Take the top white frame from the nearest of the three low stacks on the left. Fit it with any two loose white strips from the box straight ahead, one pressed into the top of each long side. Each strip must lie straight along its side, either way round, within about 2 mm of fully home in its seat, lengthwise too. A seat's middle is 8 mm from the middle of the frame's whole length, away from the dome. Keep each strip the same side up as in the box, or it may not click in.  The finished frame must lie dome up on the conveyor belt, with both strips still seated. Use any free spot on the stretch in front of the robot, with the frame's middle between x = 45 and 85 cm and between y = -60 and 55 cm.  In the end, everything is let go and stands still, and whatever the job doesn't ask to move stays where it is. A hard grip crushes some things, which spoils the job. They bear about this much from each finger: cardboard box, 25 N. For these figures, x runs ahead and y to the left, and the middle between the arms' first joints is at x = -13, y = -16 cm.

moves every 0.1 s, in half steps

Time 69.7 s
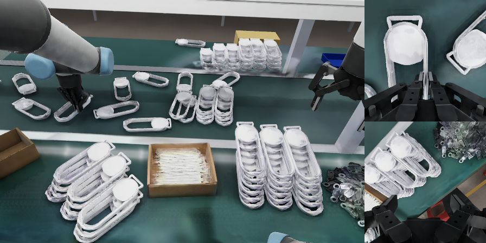C540 R584584353498600498571500430085 L408649441499600501593501462007

L501510497
L501510497
L501510497
L501510497
L501508497
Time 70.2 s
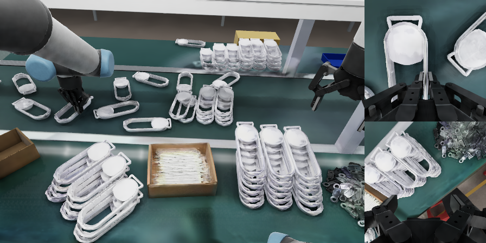C540 R584584353498600498571500430085 L408651441499600501593501462007

L501508497
L501508497
L501508497
L501508497
L501508497
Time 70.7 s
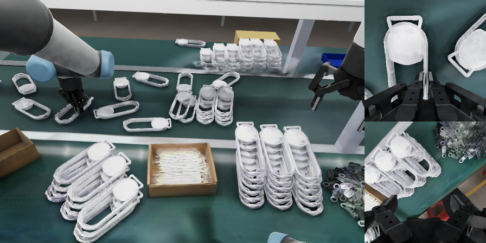C540 R584584353498600498571500430085 L408652442499600501593501462007

L501510497
L501510497
L501508497
L501506497
L501504497
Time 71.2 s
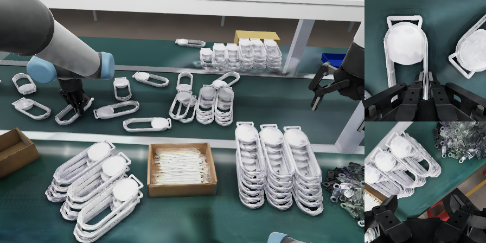C540 R584584353498600498571500430085 L408653442499600501593501462007

L501504497
hold
hold
L501500497500500500514
L501500497500500500510
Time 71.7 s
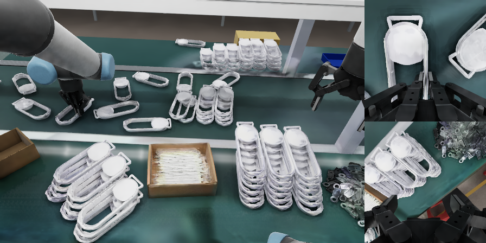C540 R584584353498600498571500430085 L409653441499600501593501462007

L501500497500500500510
hold
L501486502501500502510
L499474503501500502510
L499464503500500500508
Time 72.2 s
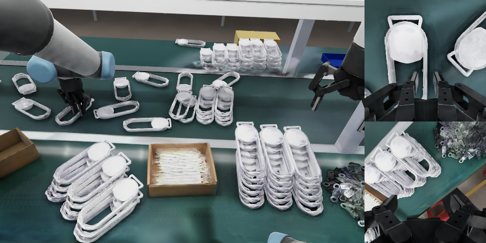C540 R584584353498600498571500430085 L409652441498600500593502462026

L491468496500500500540
L485470490502500499540
L479472487503500501540
L479472487502500499540
L477474488500500500534
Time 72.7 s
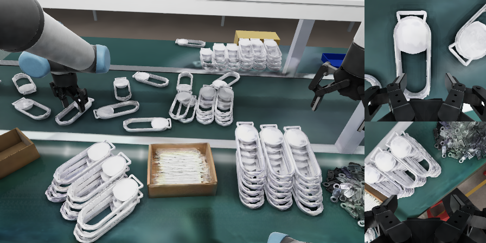C540 R584584353498600498571500430085 L405646438499600500593501462069

L476474486500500500522
L478474485500500500510
L478476485
L485484490
L493490495
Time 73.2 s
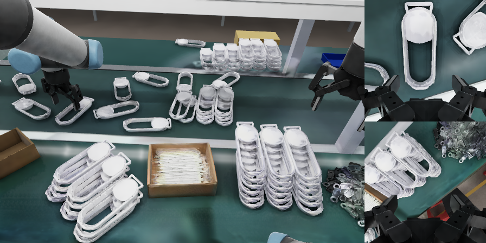C540 R584584353498600498571500430085 L402642436499600500593501462085

L497494499
L498494501
L498494501
L498496501
hold
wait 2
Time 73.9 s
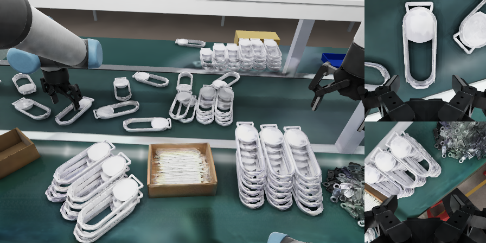C540 R584584353498600498571500430085 L401642435499600500593501462085

hold
hold
hold
hold
hold
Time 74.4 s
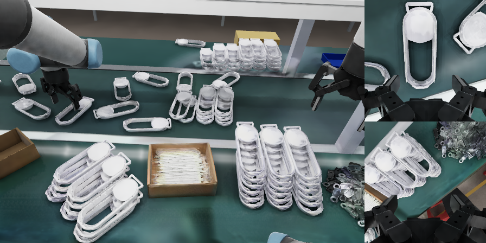C540 R584584353498600498571500430085 L401642435499600500593501462085

hold
hold
hold
hold
hold
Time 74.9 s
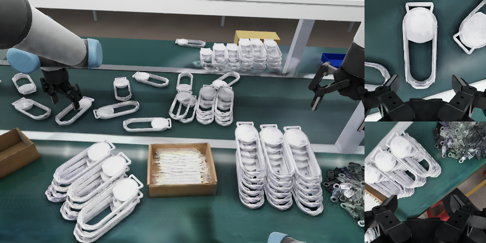C540 R584584353498600498571500430085 L401642435499600500593501462085

done
